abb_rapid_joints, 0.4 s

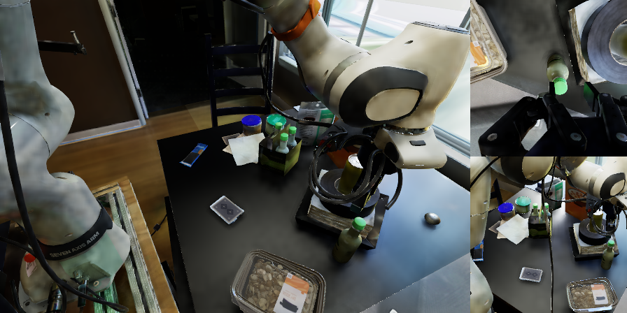R joints -28 21 1 -115 -4 137 54, 542 -272 212, -1 -3 -100, 97 24 -1, 41. Camera 142 -403 627, 39 65 -65, 85 -53 -2
MoveAbsJ [-27.6,21.0,1.5,-115.4,-4.4,137.3,54.4], vmax, fine, tool0;
g_MoveTo 41.4;

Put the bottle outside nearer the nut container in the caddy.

MoveAbsJ [-29.6,23.5,2.0,-113.2,-2.5,136.9,50.1], vmax, fine, tool0;
